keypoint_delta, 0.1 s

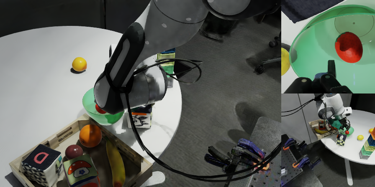R -113 735 803, -33 88 35, -59 9 -80, 55. Camera 830, 0 66 75, 100 0 0

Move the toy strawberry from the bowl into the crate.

R484527509500492512514508495
